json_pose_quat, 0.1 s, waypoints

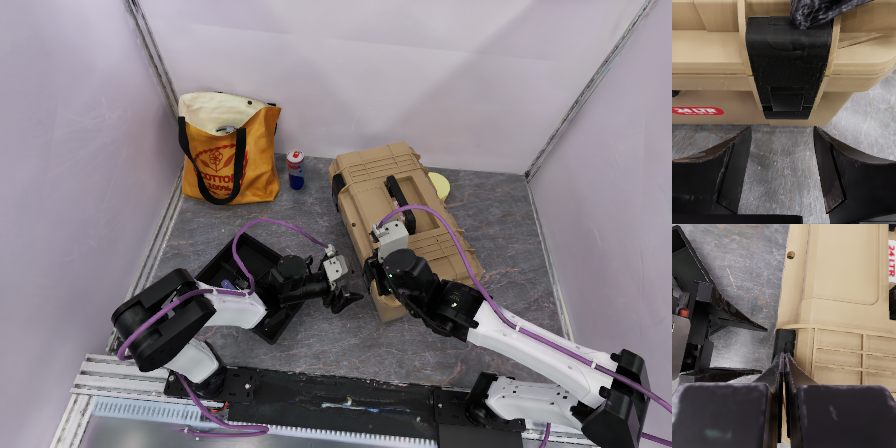R 238 -47 220, 76 41 -50, 49 -87 4, 0. L 235 -4 123, 39 -90 -20, -92 -39 0, 60. Camera -144 30 953, 55 3 -84, 9 -100 3
{"right": {"position": [0.238, -0.047, 0.220], "rotation": [0.111, -0.836, -0.226, -0.487], "gripper": 0.000}, "left": {"position": [0.235, -0.004, 0.123], "rotation": [0.346, 0.647, -0.428, 0.528], "gripper": 0.060}}

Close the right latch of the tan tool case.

{"right": {"position": [0.229, -0.058, 0.270], "rotation": [0.124, -0.828, -0.214, -0.503]}, "left": {"position": [0.221, 0.045, 0.133], "rotation": [0.326, 0.670, -0.405, 0.530]}}
